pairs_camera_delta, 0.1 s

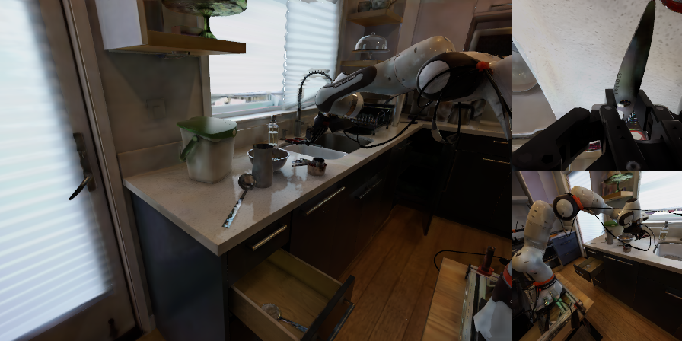R 258 -134 1181, -31 68 67, -77 24 -60, 24. Camera 417, 1 -93 -36

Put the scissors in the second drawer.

position x=+19 y=+22 z=-118 rotation rx=-1.1 ry=+1.6 rz=-4.0 grip=-24
